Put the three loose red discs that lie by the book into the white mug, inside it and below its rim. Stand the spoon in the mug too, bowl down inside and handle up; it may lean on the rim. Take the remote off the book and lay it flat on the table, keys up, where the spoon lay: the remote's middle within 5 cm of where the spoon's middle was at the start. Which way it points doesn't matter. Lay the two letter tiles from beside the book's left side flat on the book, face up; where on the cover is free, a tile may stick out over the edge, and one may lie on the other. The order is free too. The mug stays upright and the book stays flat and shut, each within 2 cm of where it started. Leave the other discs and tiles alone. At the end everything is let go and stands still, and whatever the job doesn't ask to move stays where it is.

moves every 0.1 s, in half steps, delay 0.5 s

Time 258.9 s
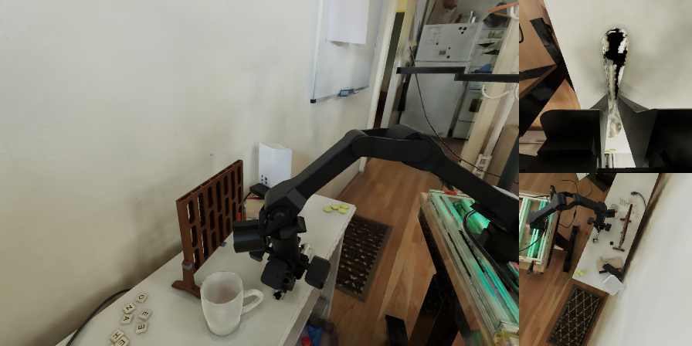C524 R522626367518594528416500555010

hold
R507476499
R512452498499502502500
R528428495497506507500
R545418491496508509500
R534450493496506505500
R510484498
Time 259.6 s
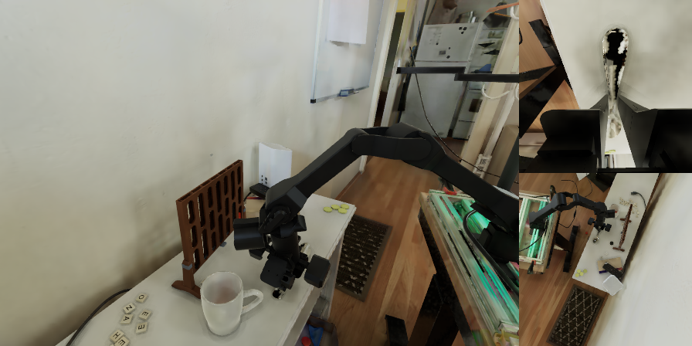C524 R522625368517595528417499555010

hold
hold
hold
hold
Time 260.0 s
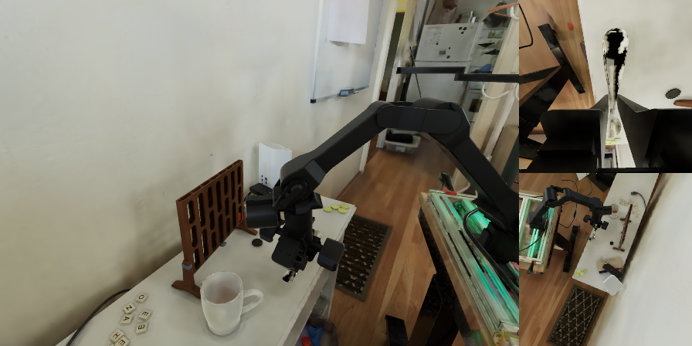C524 R528612367515596525419497558010

R494498498500502504500
R475494492500508515500
R449486482497518532500
R423476472494528545500
R405462464487534555500
R390444453481538564500
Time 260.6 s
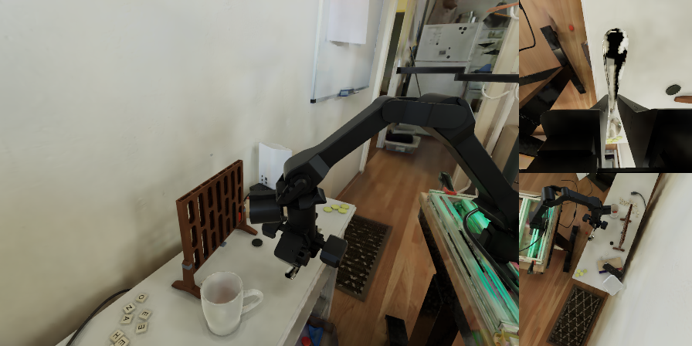C524 R528611367514596525419497559010

R383426448475540570500
R384410442466540570500
R391396440459536570500
R402386439457532566500
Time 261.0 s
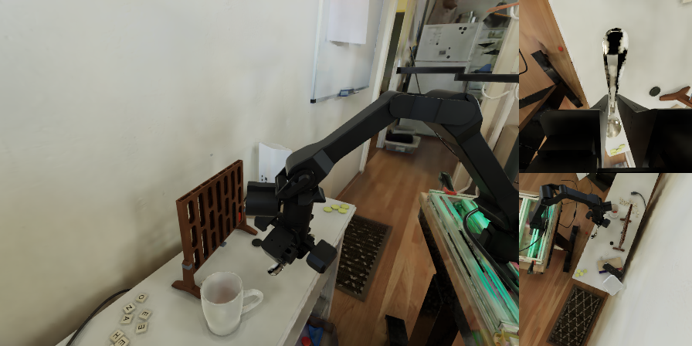C524 R517607363495598522431481570010

R417382441455526559500
R434386446456518551500
R450398455462512543500
R467420466471508531500
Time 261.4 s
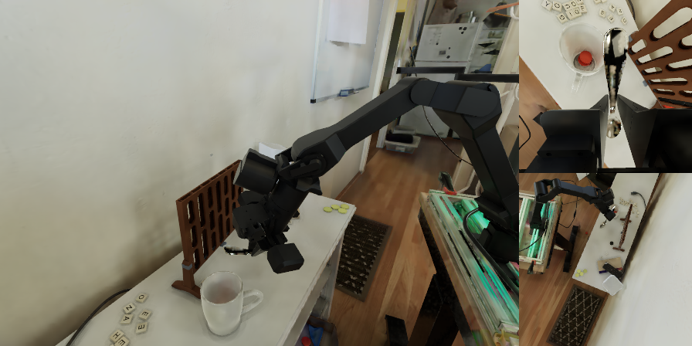C524 R494592352456589510465472589010

R483452478481504518500
R493478491492500508500
R498494499
hold
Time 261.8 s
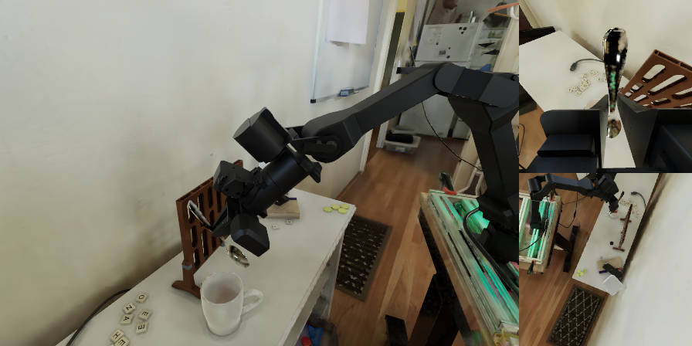C524 R479570341425567497489493599010

hold
hold
hold
R496518498
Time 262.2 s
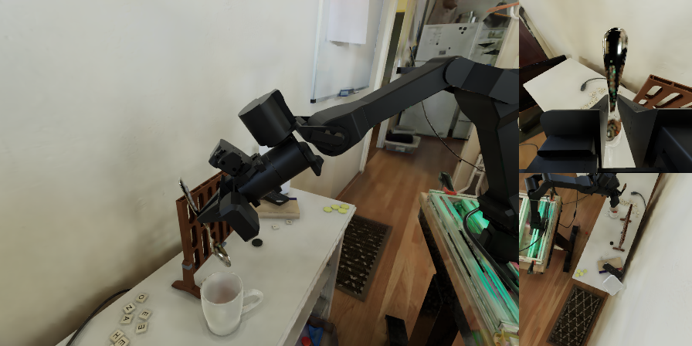C524 R475562337418557492492503600010

R490562498
R489616500
R496646500
R504634502
R508590501
R504536502
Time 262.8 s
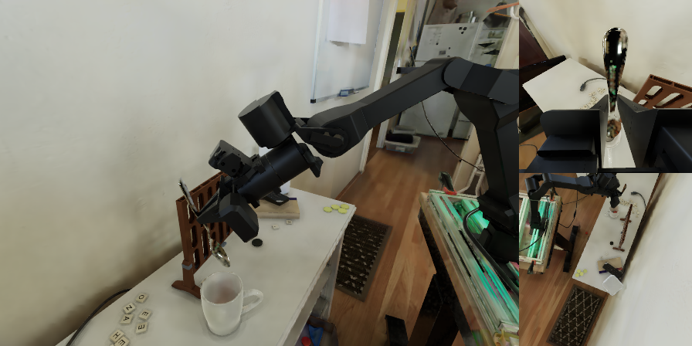C524 R475564337418557492492502600010

R500506500
hold
hold
hold
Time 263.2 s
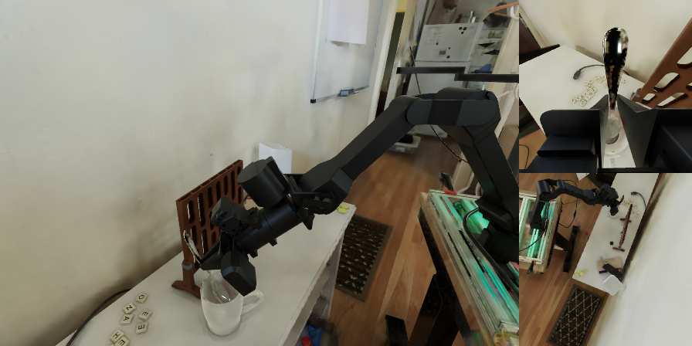C524 R475590337418557492492502600010

R500500500500500500527
R500498500500500500527
R500500500500500500519
hold
R523484503
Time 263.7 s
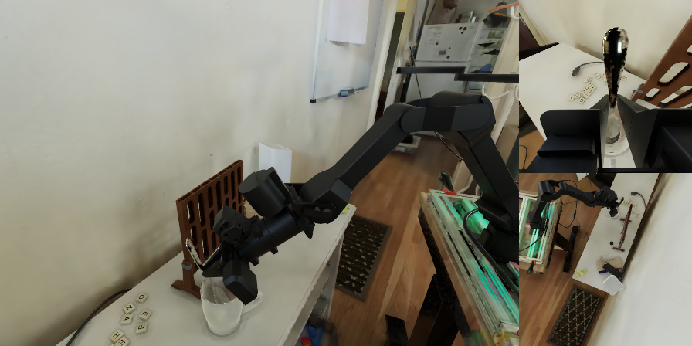C524 R475592337418557492492502600010

R546468504
R571448511501502498540
R586438513499504497540
R586430528501508494536
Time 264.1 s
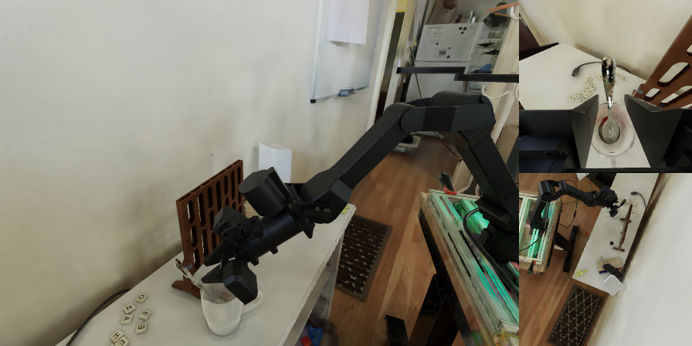C524 R475592337418557492492502600037

R577426539501510492514
R572422550499512491500
R571424552499512491500
R541456531501508494500
